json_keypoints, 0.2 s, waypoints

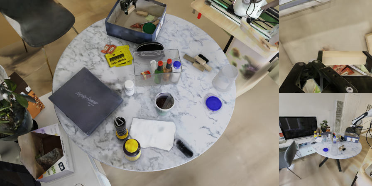R 517 -482 101, 2 4 -100, -99 -16 -3, 73. Camera 1200 360 1094, -30 -33 -89, -74 67 0
{"arm": {"points": [514.5, -487.7, 221.0, 562.8, -475.1, 102.3, 470.6, -489.8, 100.0]}}

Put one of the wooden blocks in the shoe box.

{"arm": {"points": [524.2, -494.3, 164.6, 549.7, -488.9, 44.6, 497.7, -497.9, 44.7]}}
